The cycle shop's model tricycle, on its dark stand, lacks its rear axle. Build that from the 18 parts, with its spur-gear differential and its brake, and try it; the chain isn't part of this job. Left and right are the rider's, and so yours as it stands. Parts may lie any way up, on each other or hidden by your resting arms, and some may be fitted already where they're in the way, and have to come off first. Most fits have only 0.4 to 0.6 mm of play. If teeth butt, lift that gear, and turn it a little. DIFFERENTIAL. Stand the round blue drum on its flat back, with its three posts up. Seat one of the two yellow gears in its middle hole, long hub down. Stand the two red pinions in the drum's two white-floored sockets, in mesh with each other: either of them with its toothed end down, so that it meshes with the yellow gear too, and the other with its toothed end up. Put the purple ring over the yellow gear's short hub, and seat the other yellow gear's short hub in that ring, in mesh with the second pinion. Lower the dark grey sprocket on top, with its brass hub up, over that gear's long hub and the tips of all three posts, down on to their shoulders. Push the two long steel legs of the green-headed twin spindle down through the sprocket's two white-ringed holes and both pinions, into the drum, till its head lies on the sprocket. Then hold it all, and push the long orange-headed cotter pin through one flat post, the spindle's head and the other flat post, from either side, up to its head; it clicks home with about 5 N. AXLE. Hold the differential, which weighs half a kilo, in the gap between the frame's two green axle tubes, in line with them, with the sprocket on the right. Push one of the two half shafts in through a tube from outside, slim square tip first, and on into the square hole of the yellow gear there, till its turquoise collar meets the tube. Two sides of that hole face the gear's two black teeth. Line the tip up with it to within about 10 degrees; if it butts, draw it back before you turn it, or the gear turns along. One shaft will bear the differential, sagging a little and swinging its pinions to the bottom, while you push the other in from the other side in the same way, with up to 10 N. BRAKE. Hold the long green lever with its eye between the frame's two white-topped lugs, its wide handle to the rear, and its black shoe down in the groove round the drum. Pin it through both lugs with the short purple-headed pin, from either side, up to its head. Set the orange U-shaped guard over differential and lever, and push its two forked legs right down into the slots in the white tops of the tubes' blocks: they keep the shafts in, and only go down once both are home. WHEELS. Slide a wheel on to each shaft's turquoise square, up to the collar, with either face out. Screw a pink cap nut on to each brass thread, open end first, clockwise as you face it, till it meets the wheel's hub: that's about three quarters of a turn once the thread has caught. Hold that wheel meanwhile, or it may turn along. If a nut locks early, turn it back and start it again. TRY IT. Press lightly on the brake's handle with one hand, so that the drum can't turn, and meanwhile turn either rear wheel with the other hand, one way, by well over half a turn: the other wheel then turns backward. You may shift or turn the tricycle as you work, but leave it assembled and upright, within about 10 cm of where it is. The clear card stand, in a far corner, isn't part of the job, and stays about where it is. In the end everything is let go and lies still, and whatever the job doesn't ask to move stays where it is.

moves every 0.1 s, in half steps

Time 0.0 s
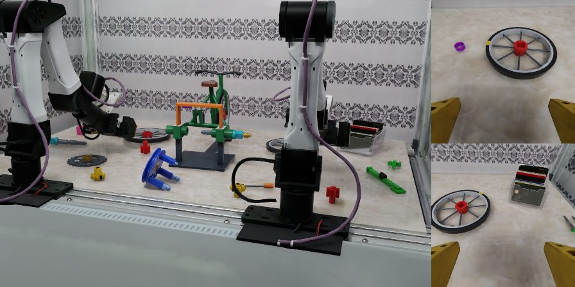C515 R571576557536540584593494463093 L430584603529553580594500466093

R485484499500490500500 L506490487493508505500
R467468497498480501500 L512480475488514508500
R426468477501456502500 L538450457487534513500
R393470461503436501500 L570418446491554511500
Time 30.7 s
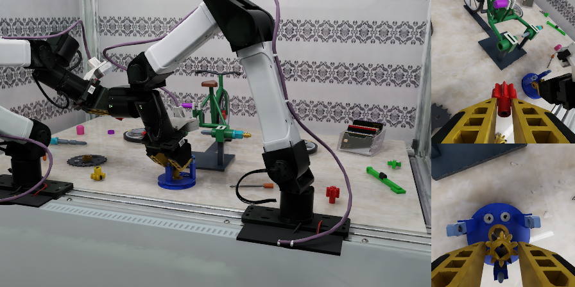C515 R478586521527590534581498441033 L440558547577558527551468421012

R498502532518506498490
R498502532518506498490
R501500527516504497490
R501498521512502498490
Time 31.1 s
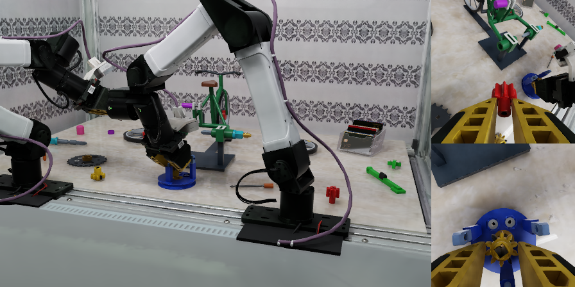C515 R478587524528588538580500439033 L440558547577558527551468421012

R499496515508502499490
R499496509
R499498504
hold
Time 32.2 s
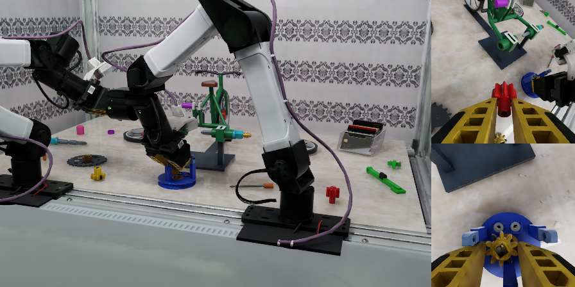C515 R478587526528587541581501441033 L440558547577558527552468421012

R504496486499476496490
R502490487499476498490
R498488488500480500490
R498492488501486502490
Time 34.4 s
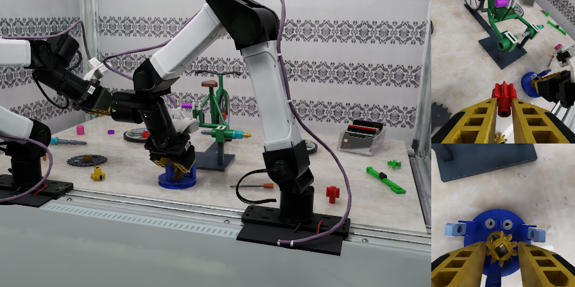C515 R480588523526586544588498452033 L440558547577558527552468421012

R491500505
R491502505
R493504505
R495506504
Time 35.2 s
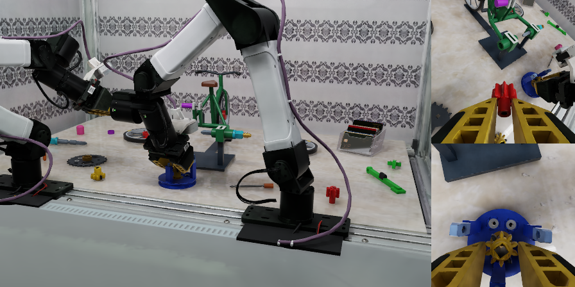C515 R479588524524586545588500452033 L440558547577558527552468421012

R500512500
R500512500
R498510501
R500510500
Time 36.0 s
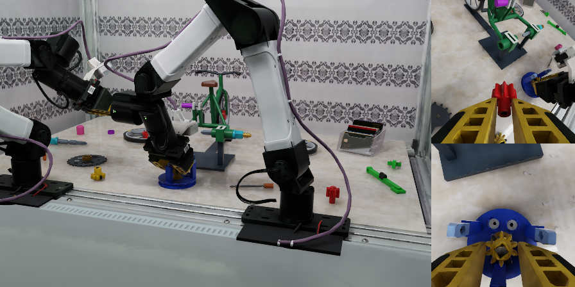C515 R479589524523586545588501452033 L440558547577558527552468421012

R502506499
R502506499
R502506499
R500506500
R500504500
R500504500
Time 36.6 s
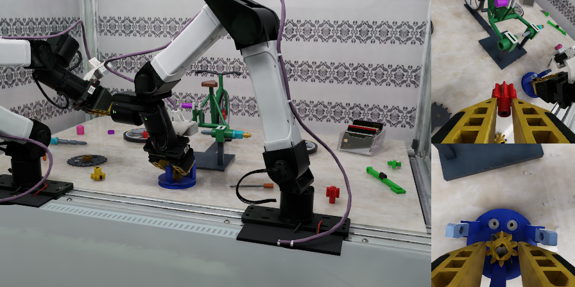C515 R479589524523586545588501452033 L440558547577558527552468421012

hold
hold
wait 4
R501502502
R501506504
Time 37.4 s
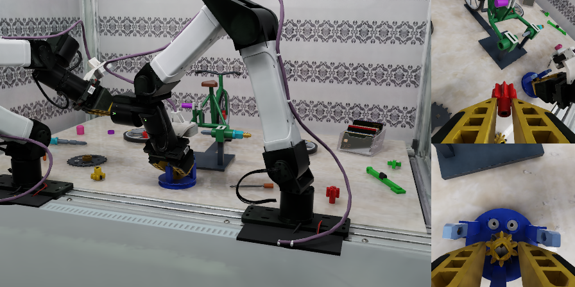C515 R479590524524586545588501452033 L440558547577558527552468421012

R501508504
R501510504
R501512504498500501490
R503512503
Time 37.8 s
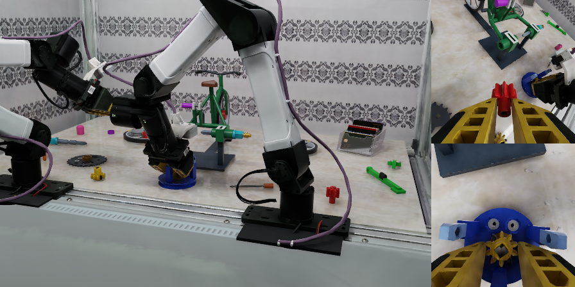C515 R479591524524586545588500453033 L440558547577558527552468421012

R503510501
R503508501
R503506501
R503506501
R503506501
R503506501
R503506501
R502506499
R500504500500500500514 L502500499
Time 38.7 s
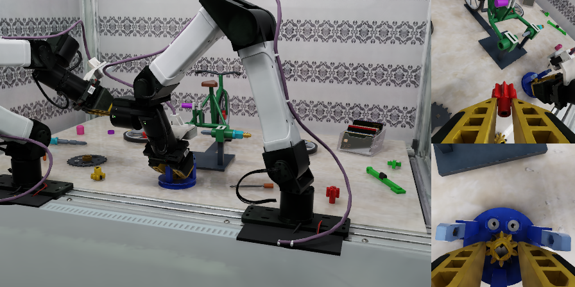C515 R479591524524586545588500453033 L440558547577558527552468421012

R500502500500500500510 L501500497
R502502499500500500509
R506502498
R503492490
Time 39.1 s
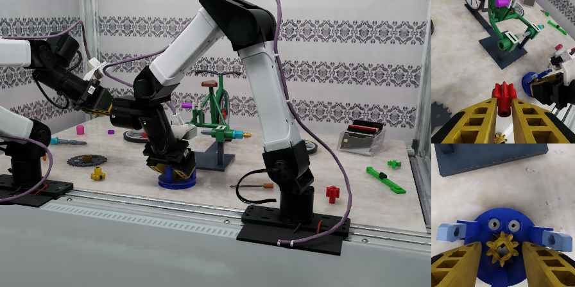C515 R478591524524586545588500453043 L440559547577558527552468421012

R499484485
R498474482
R495466479
R500456481497504499500
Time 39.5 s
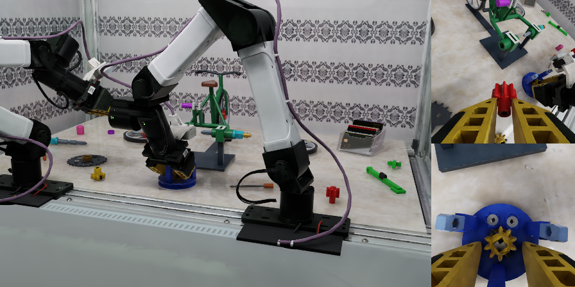C515 R478591522525586545589498454043 L440559547577558527553467422012

R507448489499508503500
R515446499499512504500
R522444503500512506500
R525444506500514506500
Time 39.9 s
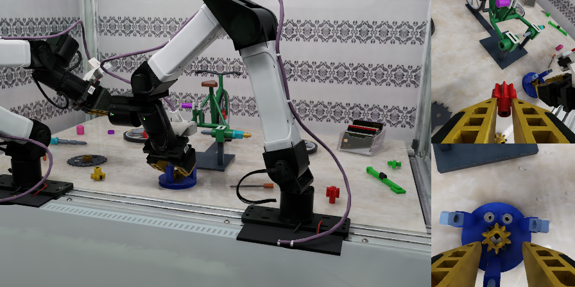C515 R480588521526586543588497453043 L440558547577558527553467421012

R531446510500516506500
R534450514502516506500
R534452514502516506500
R534454512502516506500
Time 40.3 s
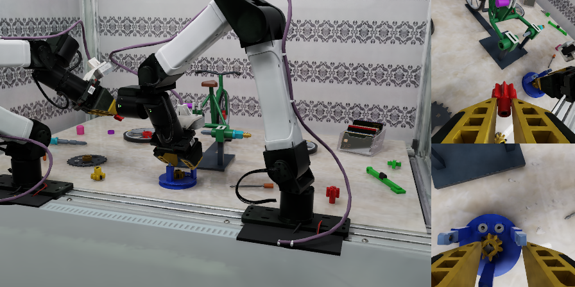C515 R483585523527587541586498448043 L440558547577558527552467421012

R537456510499516504500
R541458507499516504500 L498504501501500502490
R542460505499516504500 L494508500499500504490
R554456504498518505500 L503502497493506517490
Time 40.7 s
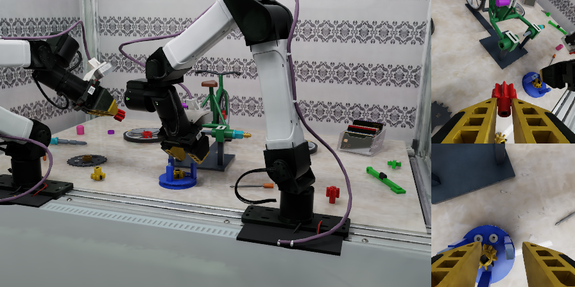C515 R488582526529587540582499443043 L440559547576559527553467422012

R569456504497522503500 L513494495485512531490
R602448503494532502500 L539484495482526551490
R625444499492538503500 L556470502483534561490
R650440488493546505500 L573482498489544573490
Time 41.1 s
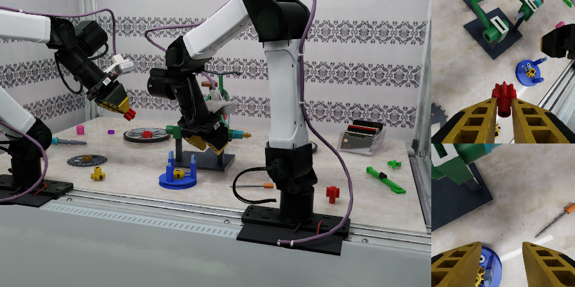C515 R502576529532588534572500430043 L449557546562578507547470417012

R664440477491550505500 L578500494494548580490
R666450455491552505500 L581524478502552586490
R664460441490552508500 L578536469509554586490
R654478419490554508500 L572548456515554580490
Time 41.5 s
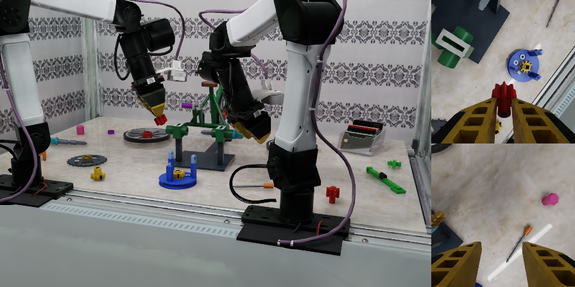C515 R528570526537590522547503412043 L470560541528596492528484405012

R648490407491556510500 L564558452518554576490
R620502399493550509500 L538556457518546564490
R597510401493546509500 L517550464516538554490
R562510417494534508500 L497542478514528542490
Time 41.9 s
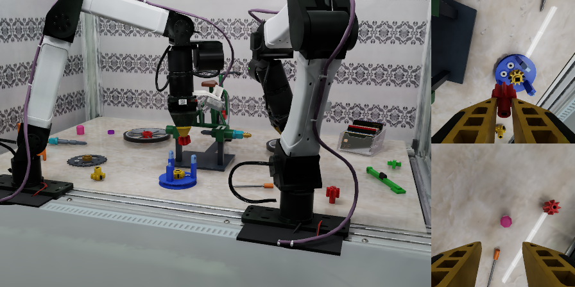C515 R548571513538592509518502402043 L483570532501600496507496400012

R541510435496526508500 L495536487512522534490
R525506449498518505500 L494540494510516528490
R518506456498514505500 L491546499506514523490
R515504459498514505500 L482552502505510521490
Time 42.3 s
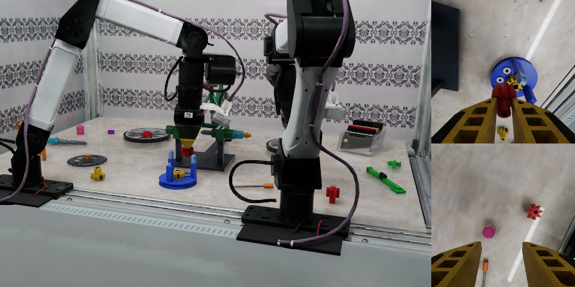C515 R553573506537593504507502400043 L484576530493600500500500400012

R515504457499514504500 L479554505502508518490
R513504457499514504500 L477546506501506516490
R513506457499514504500 L479536505501506516490
R514508461499514504500 L483524506503506514490
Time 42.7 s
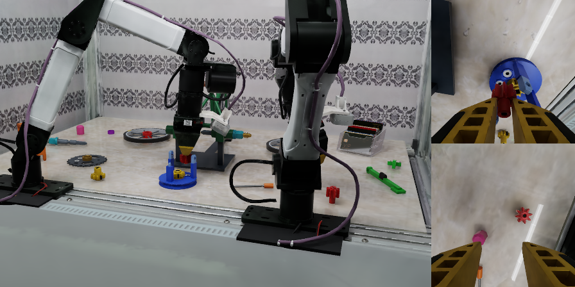C515 R556575502536593502500502400043 L484579530491600500500500400012

R512510462499514504500 L483520506502506512490
R512512468501512504500 L482520504503506514490
R511514477503510503500 L480520505501506515490
R509520484503506503500 L482516502500504513490
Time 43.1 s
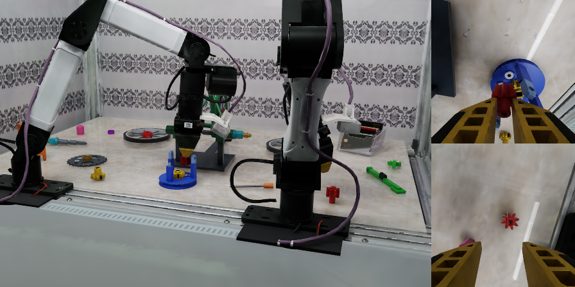C515 R558578497535594497493500400043 L484581530490599501498501400012

R507522491503504503500 L484510501499504511490
R504514499505502502500 L485502501501502508490
R501502504507502502500 L485500501500500506490
R500496506508502499500 L487500500
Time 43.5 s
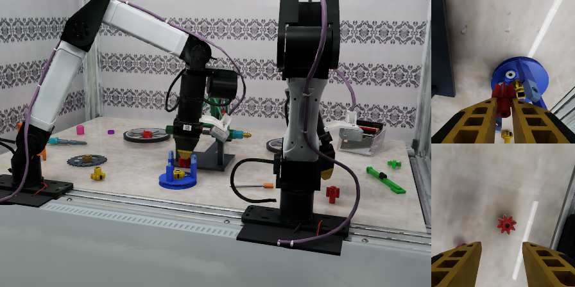C515 R559581496534594497493499400043 L483582530487599502497502400012

R501496504506502500500 L491500499
R501496502506502500500 L493500498
R500496500 L496500499
R500496500
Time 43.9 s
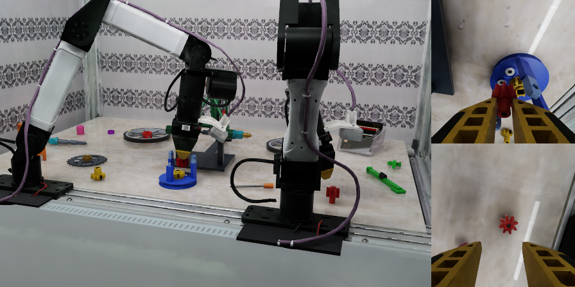C515 R559581496534594498493501400043 L482582530486599502497501400012

hold
hold
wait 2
R502504495500510500500 L494498506499500503490
R507508491500520500500 L487496511500498506490
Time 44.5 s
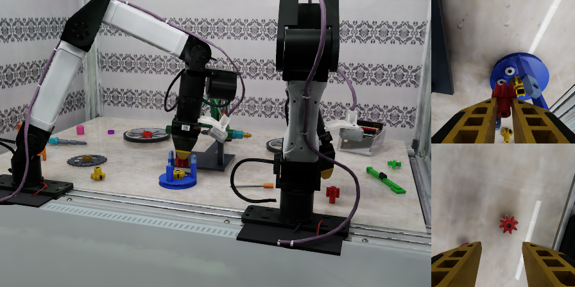C515 R559581496534594499491502400043 L481582530485599502497501400012

R511510488500528500500 L489500510500500506490
R511514490500530500500 L492504507
R511518494500520500500 L496506508
R509520497500512500500 L498504507
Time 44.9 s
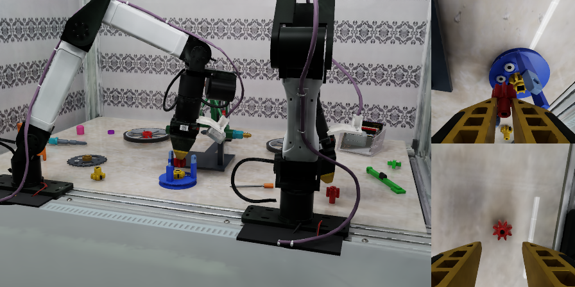C515 R560583494533594494479502402043 L480582530483599502497501400012

R509520501502506499500 L499504509
R508520504 L501504508
R508522506 L501504508
R508522504 L501504508
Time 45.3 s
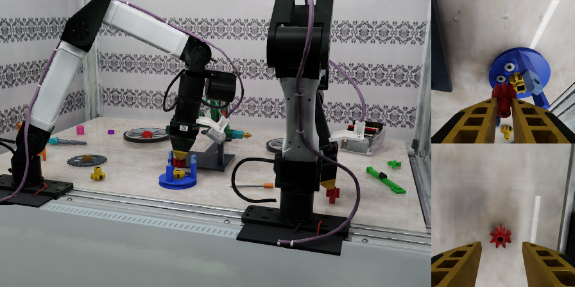C515 R562586493533594494475503403043 L480582530483599502496501400012

R508520504 L501502508
R508520506 L500502506
R506514506 L501500504
R506516504
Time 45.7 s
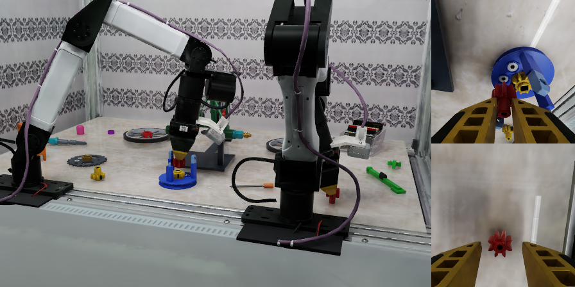C515 R563588493533594494475503403043 L480583531482598502496501400012

R505516502496496501500
R504516499
R504510501
R503504501
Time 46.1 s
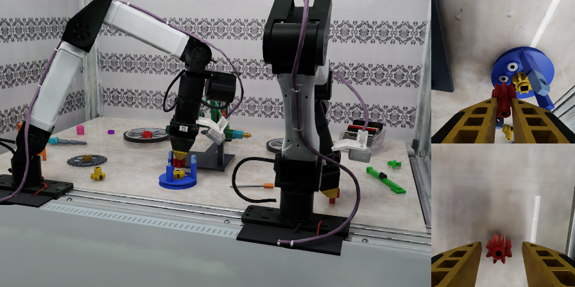C515 R563590493533594494475502403043 L480583531482598502496501400012

R501502504
hold
hold
hold
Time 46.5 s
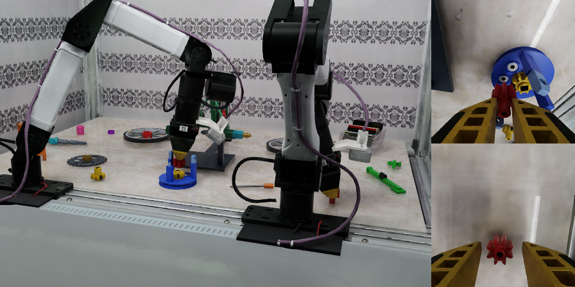C515 R563590493533594493476502403043 L480583531482598502496501400012

hold
hold
R500500500500500500460
R500500500500500500460
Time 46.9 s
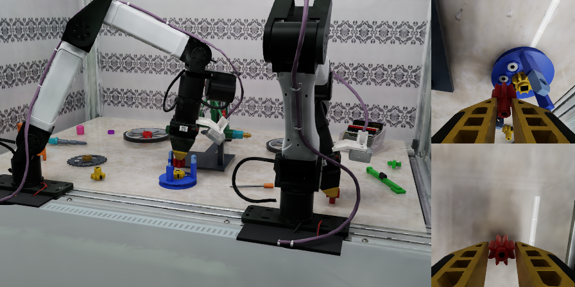C515 R563591493533594493476501403027 L480583531482598502496501400012

R500500500500500500474
R500500500500500500473
R500500500499500498473
hold
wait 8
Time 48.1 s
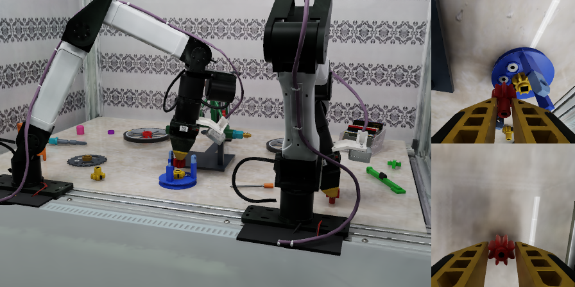C515 R563591493533594493476501403027 L480583531483598502496501400012

L502500499
L503502501499498498490
L503504501
L502504499
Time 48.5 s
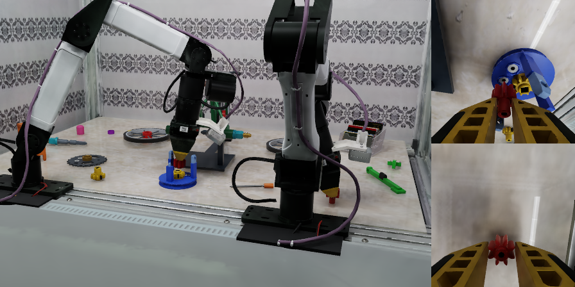C515 R563591493533594493476501403027 L480583531483599502496501400012

L500504500
L503504501
L502504499
L503506501
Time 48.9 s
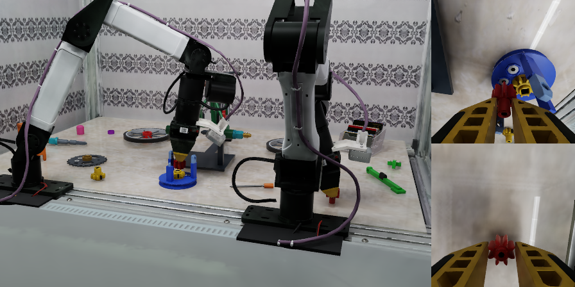C515 R563591493533594493476501403027 L480584531483599502496501400012

L500506500
L500506500
L500506500
L500506500
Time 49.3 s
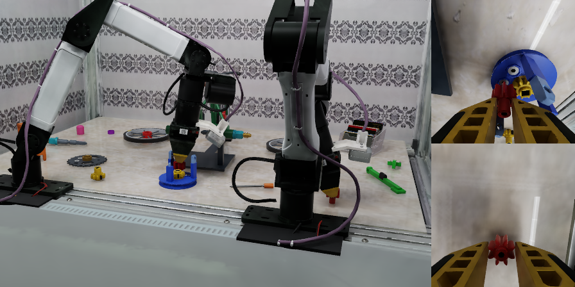C515 R563591493533594493476501403027 L480584531483599502496501400012

L500506500
hold
hold
hold
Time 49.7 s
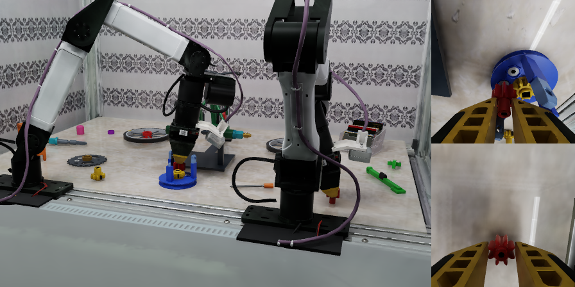C515 R563591493533594493476501403027 L480585531483599502496501400012

L503504501
L503508501
L501512502
L500516500
L500514500
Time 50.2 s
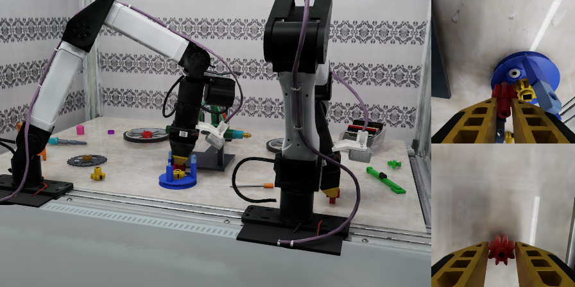C515 R563591493533594493476501403027 L480586531484599502496501400012

L500510500
L502506499
L500504500
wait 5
R499500496 L500502500500500500514
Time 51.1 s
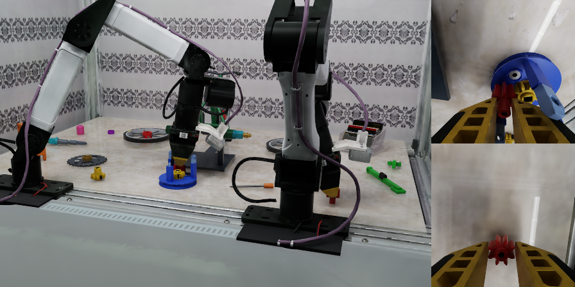C515 R563591493533594493476501403027 L480587531484599502496501400013

R497500492496500501490 L500500500500500500507
R497486492 L497500499501500502505
R498472494 L496500499
R497460499499496503490 L496488499
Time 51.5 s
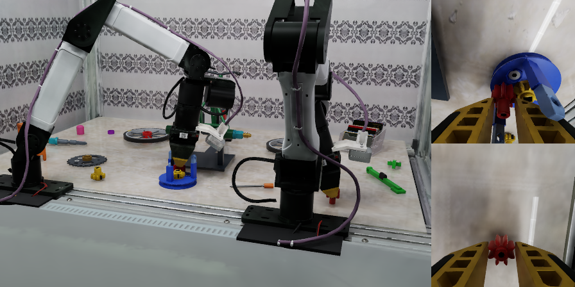C515 R563590492533594491476499403027 L480587531484599502496501400019

R497446510503494501490 L497478499
R495446523504486501490 L499468498
R488454527501478504490 L502456499
R486464528499472504490 L501450504500496500500
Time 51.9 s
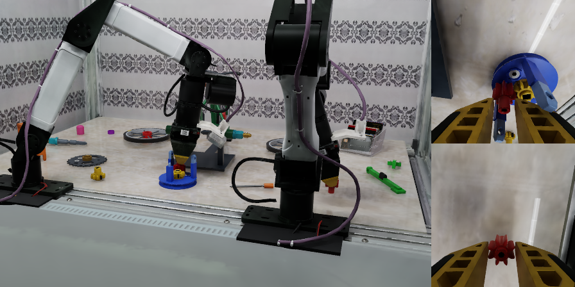C515 R563585495534594495482501402027 L481584532485599502496501400019

R485468529498470507490 L496450506500492500500
R481470532498466507490 L484452510501488502500
R479472537497462510490 L481450513503486501500
R465468552498446511490 L480446515504484499500
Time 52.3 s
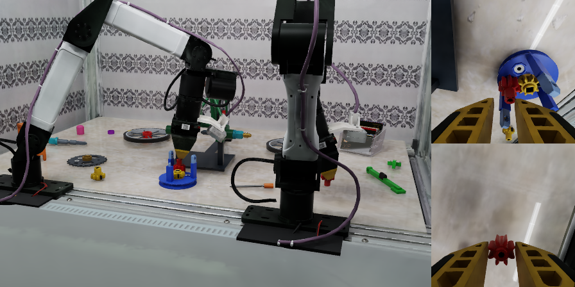C515 R561582499534594499498500400027 L480582533483599501501502400019

R453462567498432513490 L482442517503484497500
R432454585498412513490 L481438519504482494519
R417450596498400513490 L482432521506482492519
R400450596498392513490 L482428521507482489511
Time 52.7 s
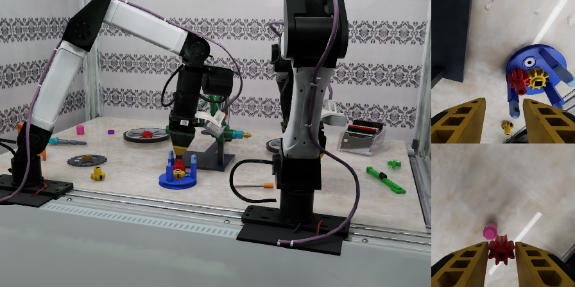C515 R552577511529595511540498408027 L478580537483598500509502400037

R390452593500390513490 L482428521507482489500
R380458586502388512490 L476430521507480491500
R371462585504386511490 L472432522508478493500
R360468578508386510490 L459420533510470492500
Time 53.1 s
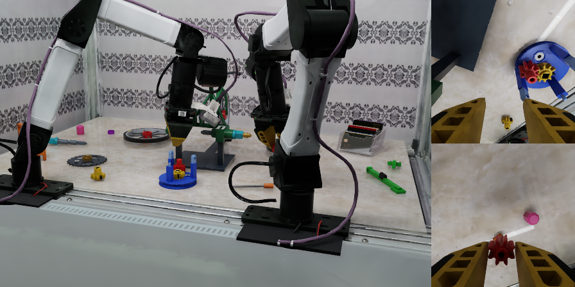C515 R535573521518597519583496444027 L476575541485599501519504402038

R352470574510384511490 L445410542512462492500
R342474563513384513490 L421390565515448488500
R335478555515386512490 L404378578518438485500
R336480540515394514490 L390380593520432485500
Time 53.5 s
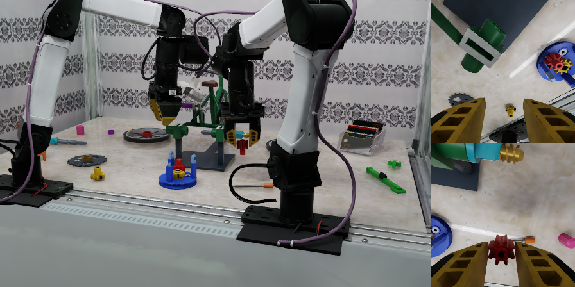C515 R514574526504597525600497498027 L466563553490599504545508411038

R342482532515400514490 L386386599521428486500
R387478529514432516490 L420418564516450490500
R425474528512460517490 L458444525511474494500
R455470528510480516490 L485462494508494497500
